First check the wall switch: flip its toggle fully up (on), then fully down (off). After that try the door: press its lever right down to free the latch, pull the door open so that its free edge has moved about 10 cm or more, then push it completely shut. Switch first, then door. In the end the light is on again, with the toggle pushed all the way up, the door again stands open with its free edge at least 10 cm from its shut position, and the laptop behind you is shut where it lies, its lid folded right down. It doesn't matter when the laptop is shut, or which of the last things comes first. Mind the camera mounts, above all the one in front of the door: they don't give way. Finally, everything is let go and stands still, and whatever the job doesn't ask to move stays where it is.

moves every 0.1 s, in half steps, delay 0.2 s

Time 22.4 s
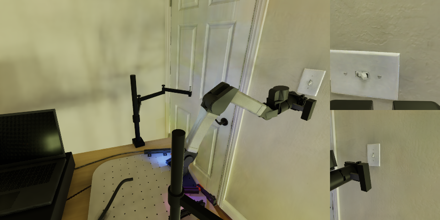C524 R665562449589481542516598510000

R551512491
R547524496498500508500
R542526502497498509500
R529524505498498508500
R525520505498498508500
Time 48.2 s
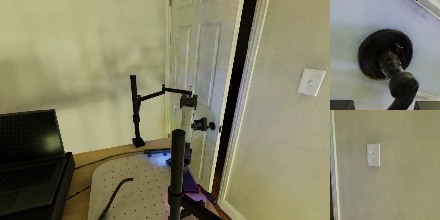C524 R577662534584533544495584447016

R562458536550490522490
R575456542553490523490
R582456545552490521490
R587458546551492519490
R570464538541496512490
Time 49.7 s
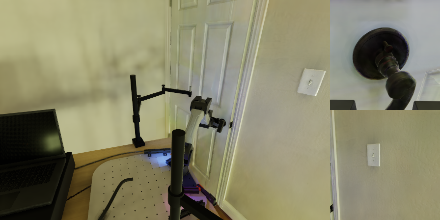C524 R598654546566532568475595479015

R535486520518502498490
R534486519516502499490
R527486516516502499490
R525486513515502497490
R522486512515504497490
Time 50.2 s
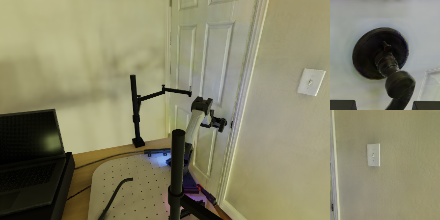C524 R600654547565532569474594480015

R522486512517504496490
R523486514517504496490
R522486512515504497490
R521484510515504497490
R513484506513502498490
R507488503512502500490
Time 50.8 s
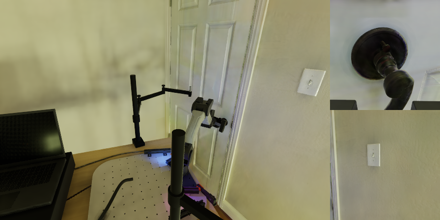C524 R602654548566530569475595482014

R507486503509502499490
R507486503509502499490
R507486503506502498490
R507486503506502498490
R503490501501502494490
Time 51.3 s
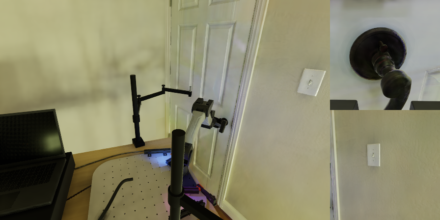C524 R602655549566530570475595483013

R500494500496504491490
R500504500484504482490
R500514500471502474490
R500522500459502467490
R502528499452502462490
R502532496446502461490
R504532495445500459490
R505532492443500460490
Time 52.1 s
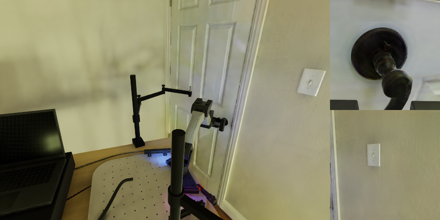C524 R602658548570531565487594470013

R506530491442500459490
R507530488441500460490
R507530486441498460490
R509528485441498460490
R511526483438498459490
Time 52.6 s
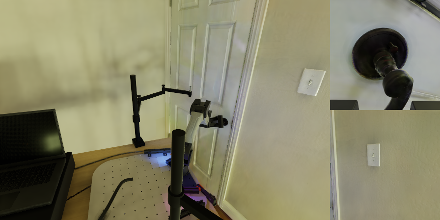C524 R604665547577532555507582443013

R511526481438498459490
R512524478436498460490
R514522477439498461490
R514520474440498463490
R507514478450500471490
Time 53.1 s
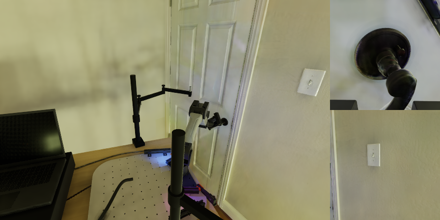C524 R606669544583530547522560423014

R501508480460500478490
R489504479469502485490
R476502475472504487490
R456498469481508493490
R439496461490512499490
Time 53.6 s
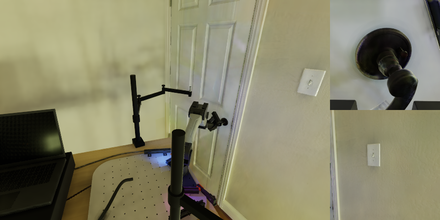C524 R607671543585528544527549417014

R423492452499516510490
R411488451506518517490
R408484455513518520490
R412482460517518522490
R421478466521516522490
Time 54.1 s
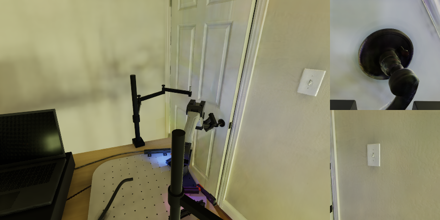C524 R596668539586527543518562424014

R427476471525514524490
R432474473527512523490
R436472475530510524490
R443470478531510523490
R448468479534508523490
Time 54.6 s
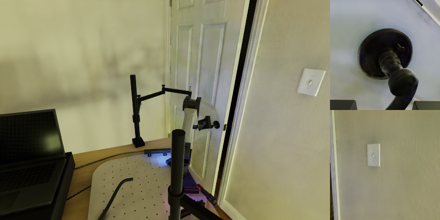C524 R585664537585530544504579439014

R457468482534506523490
R461466485537504524490
R465466487537502524490
R468464487540502524490
R474466489536500522490
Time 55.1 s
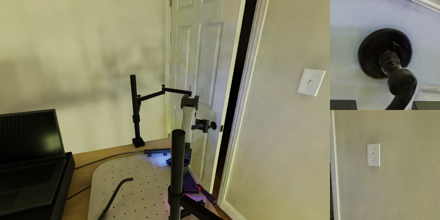C524 R579658536582528549488594467014

R478468488535498520490
R481478489521498515490
R482484490511498510490
R483490489502498506490
R485492491499496506490
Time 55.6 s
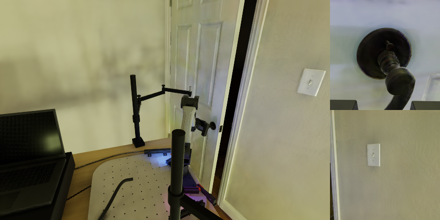C524 R577654535581525554478597488013

R485494491496496505490
R485494491495496503490
R485494491494498502490
R490496492493500500490
R494494494493500497490
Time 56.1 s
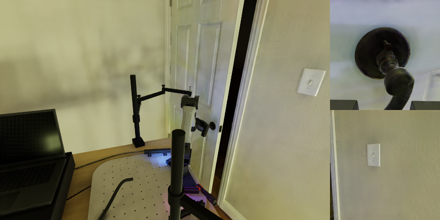C524 R576654535579526555475596489013

R497494495493500497490
R499494496495502496490
R499494496495502496490
R477486479495502496540
R452478462495502496540
R449478459496502498535
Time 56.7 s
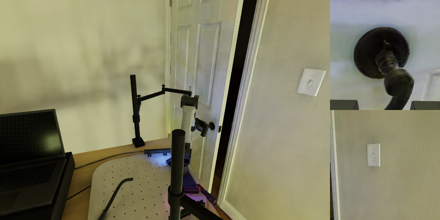C524 R575654534579527555475596488017

R444488458497498499513
R443508449494496502500
R470498421494500499500
R493482409498500497500
R517466401499500496500
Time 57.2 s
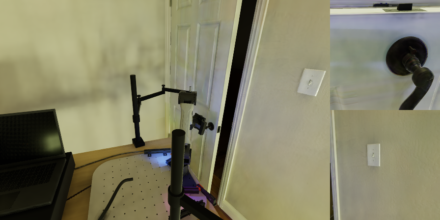C524 R569642523582522553479597491052

R532458398500500493500
R540456400500498493500
R534460406500494493500
R529464412497490492500
R528466418496488493500
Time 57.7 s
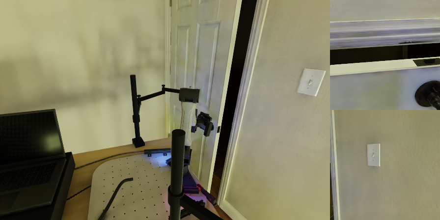C524 R579626499587513547487599498052

R532466424494486494500
R536468431494486494500
R545472440491484497500
R547484448488482500500
R554494458484482505500
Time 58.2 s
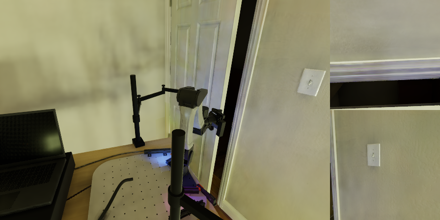C524 R593605477591497542500600507052

R559504466484480508500
R569504481483480511500
R579496489485478510500
R584492498488478510500
R589492502490478511500
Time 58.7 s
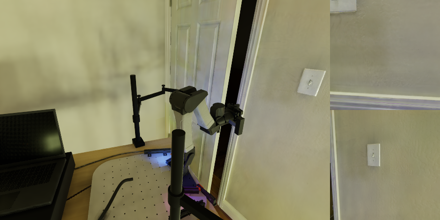C524 R608591461592488538509599508052

R597500506491480515500
R605512511490480518500
R610518507491482520500
R613518505494482520500
R616518503495484522500
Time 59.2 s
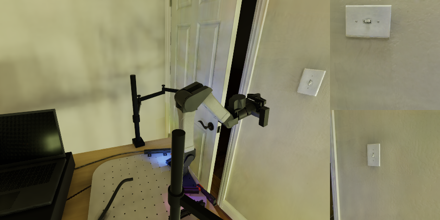C524 R631570452590477538522597508052

R621516503497484521500
R618522505498484523500
R615530504499484524500
R593550511499484527500
R576564518498484530500
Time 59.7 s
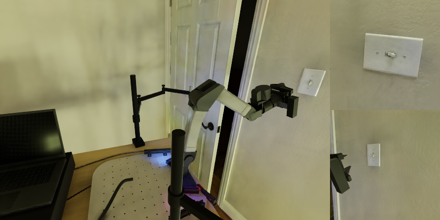C524 R652554445588469536530595508052

R552582526499484532500
R540590532499484532500
R533594533499484532500
R532594531498486530500
R532592531498486530500
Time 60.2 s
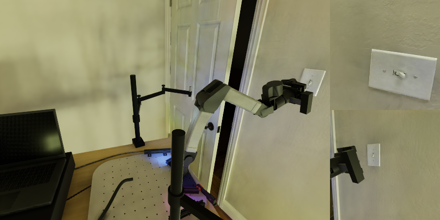C524 R657551443588469537530595509052

R528584525499488527500
R521566517500492522500
R509534511499496513500
R501506504
R497490502
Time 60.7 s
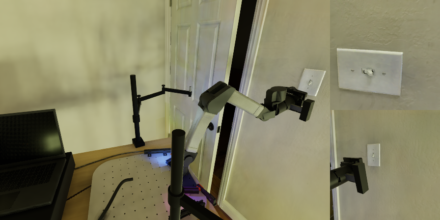C524 R662564446589482542515598509052

R496486501
R496486501
R496488501
R496490501
R497488499
R496490501
R497490499
R497490499
R497490499
R497490499
R496490501
R497492502
R497492502
R497492499
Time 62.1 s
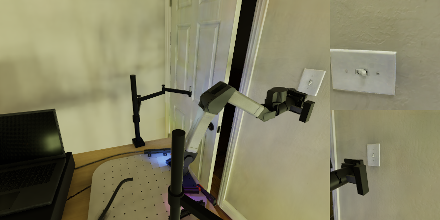C524 R662564446589482542515598509052

R499494498
R499496498
hold
hold
hold
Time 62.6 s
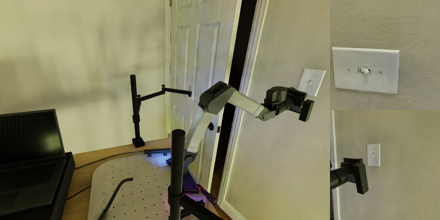C524 R661563447589481543516598509052

hold
R518500498500500500460
R537500498500500500460
R551504498501500502462
R565532498500500507484
R571566499498500518500
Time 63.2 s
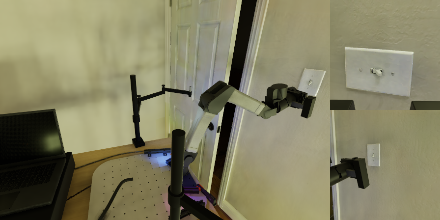C524 R663554447587474542524597511000

R574582500497500521500
R567578497495500522500
R560568497496500519500
R546562497498500518500
R542560499498500518500
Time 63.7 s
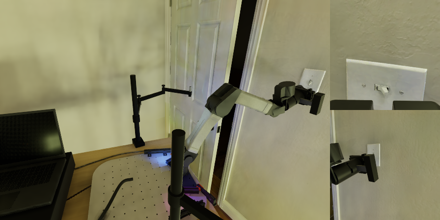C524 R671554448587474542524597511000

R540562500498500518500
R542566499498500518500
R542568499498500518500
R545570499499500520500
R542568499498500518500
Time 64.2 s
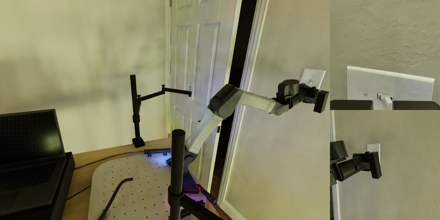C524 R674552448587473542525596511000

R539566498498500518500
R534568497498500518500
R531568496498500518500
R529572498498500518500
R529572498498500518500
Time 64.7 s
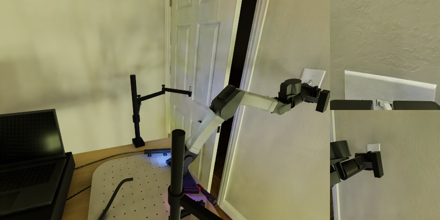C524 R676552448587473542524596511000

R529570498498500518500
R529570498498500518500
R527566497496500517500
R517548496499500513500
R505520497
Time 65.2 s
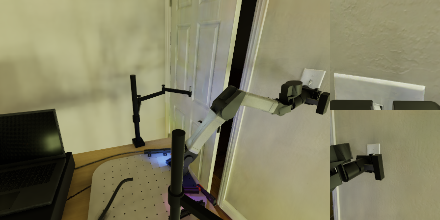C524 R678556448588477542520597510000

R497496499
R494488502
R494490502
R494490502
R496490501
R496490501
R496490501
R496490501
R496490501
R497492499
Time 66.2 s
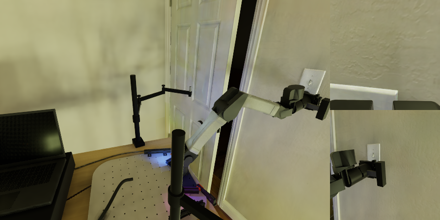C524 R680562448589482542515598509000

R497494499
R497494499
R497496499
R497484499
R497470499
R497456499
R496442498
R494430499
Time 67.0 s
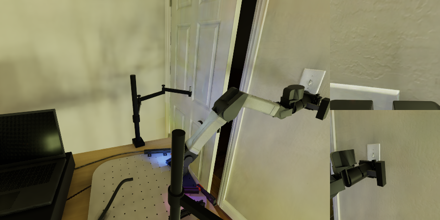C524 R680561448589482542515598509000

R492432498
R489438498
R486444497
R481438496
R473428496
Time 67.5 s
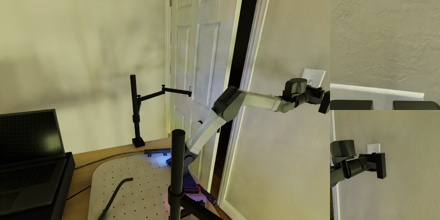C524 R680554448589483543514599509000

R471422495502500492500
R469418496502500489500
R470416494501500487500
R470414494502500484500
R471414495502500484500
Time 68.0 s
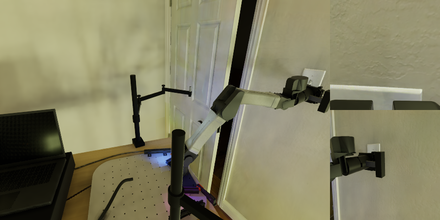C524 R679554448590488543509599508000

R472416497502500482500
R475418497502500482500
R476420496502500482500
R476424496502500482500
R479426497504500483500
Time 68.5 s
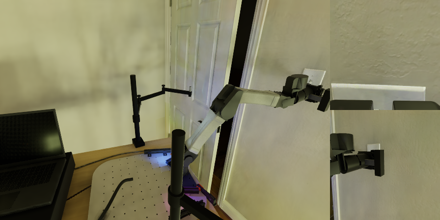C524 R678553447590489542509599508000

R482434498502500484500
R486454497502500489500
R497494499
R514536503498500508500
R524558504498500516500
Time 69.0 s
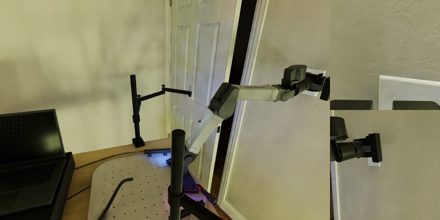C524 R673536446587475542523597511000

R527562504498500516500
R524560504498500516500
R524558504497500514500
R521550503497500514500
R513532501498500508500
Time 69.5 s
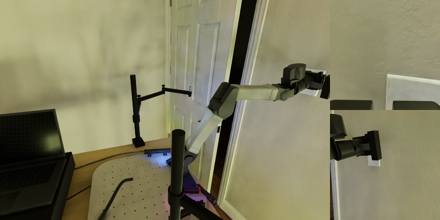C524 R674539446588477542520597510000

R503510501
R496490501
R493482500
R494482499
R494484499
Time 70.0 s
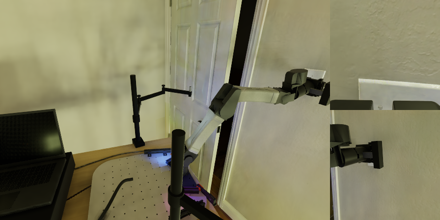C524 R676545447589483542515598509000

R494484499
R494484499
R494484499
R494484499
R470464505493500490500
R444444510485502484500
R418424513477504479500
R397404517472504475500
R389404520471506474500
R392422518469506475500
R408454509469510482500
R425478506469512489500
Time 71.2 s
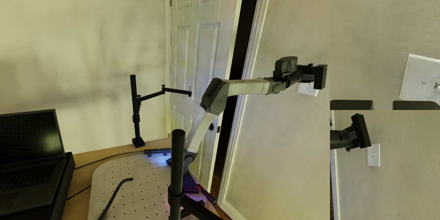C524 R658527449585473545532595495000

R432494501471512492500
R432496501471512492500
R426492500470512491500
R421486496471512488500
R416486492471512485500
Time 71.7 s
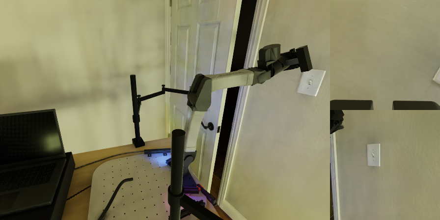C524 R642519450584471546542588479000

R415490491472512487500
R417496490472512487500
R420500490471512488500
R422506491471512488500
R423512495471510488500
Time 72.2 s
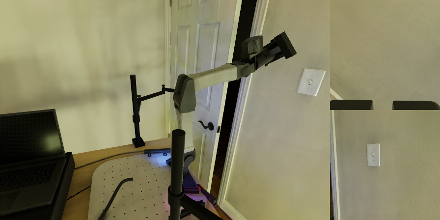C524 R622512448581466547553577464000

R423518500471508488500
R425522501472508490500
R424524509472506490500
R425526513472502490500
R426528515472500490500
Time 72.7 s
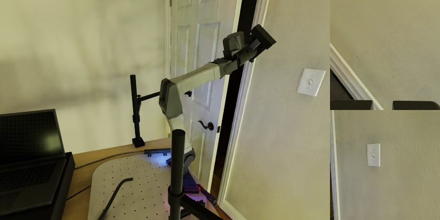C524 R603509449577462551562563453000

R429532520473496491500
R431534526474494493500
R432534532474492493500
R436536537477488494500
R437536539477486494500
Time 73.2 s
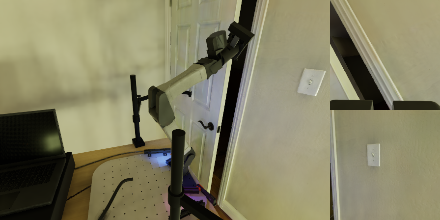C524 R586508453569460561572550451000

R440536539478484495500
R437534543478482495500
R437532543481480496500
R436530544481478496500
R433526541482478495500
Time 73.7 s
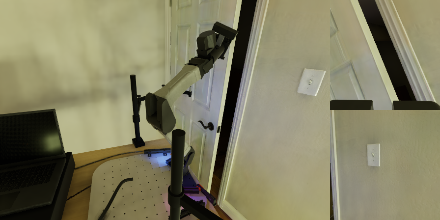C524 R569509461554462575583538459000

R429524537484476494500
R426518534486476493500
R423512524487476492500
R419508519489476490500
R417506516489476490500
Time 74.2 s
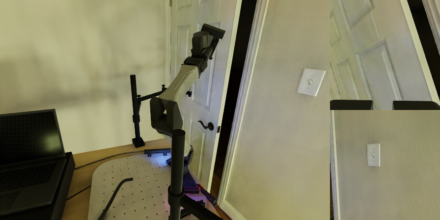C524 R553512470535466587592531475000

R416504510491474489500
R418504506491474487500
R421504503491474487500
R415506501491472487500
R412506497492470488500
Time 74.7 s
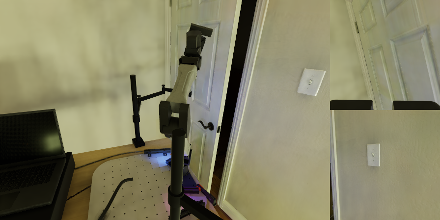C524 R533513475511468594597523497000

R414508496492472488500
R415510491492472488500
R415508486491470487500
R423506484492472488500
R423506481494472487500
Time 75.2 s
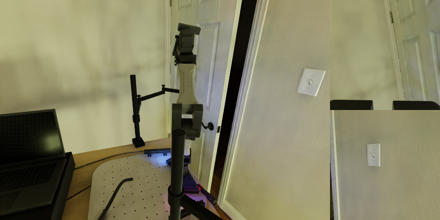C524 R513513474486470594597516520000

R419512481494470487500
R420516483491470487500
R421516477491470487500
R420514473494468487500
R424514471494468487500
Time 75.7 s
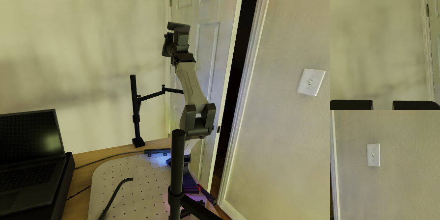C524 R496512469464472589591511540000

R425514465494468487500
R422512460494466487500
R426512460495468489500
R428514456497466488500
R429514453496466486500
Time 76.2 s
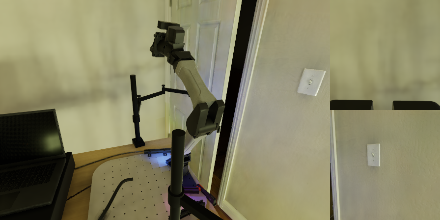C524 R480513461442475578579506561000

R431514452496468486500
R432514446496466486500
R434518443496466486500
R442518447497468488500
R436522446497466485500
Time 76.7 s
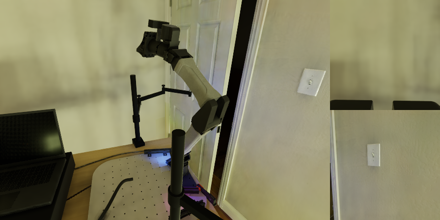C524 R467513452426478564565503576000

R434524445498464482500
R440524451498466482500
R438530452497466481500
R436536449499464479500
R442532452499468479500
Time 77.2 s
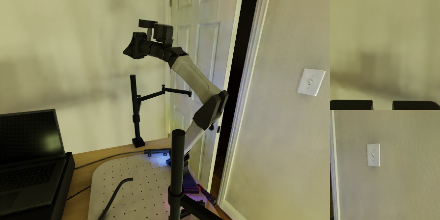C524 R453515441411485543544499590000

R438538452499466479500
R438540452499464477500
R445538455499468479500
R442544454499466477500
R441550453499464477500
